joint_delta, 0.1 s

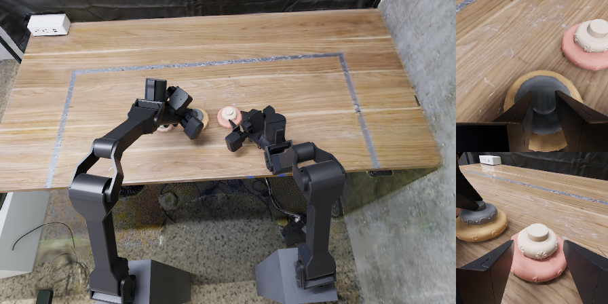R joints 9 123 49 56 -25 -8, 483 -98 51, 78 56 -28, 58 -82 0, 47. L joints -14 126 87 -11 25 27, 513 49 49, 47 -54 -70, -76 -65 0, 18. Camera -13 -38 848, 43 -2 -90, -7 -100 -1

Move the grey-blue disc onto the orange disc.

R500500500500500500501 L499500496505499499520
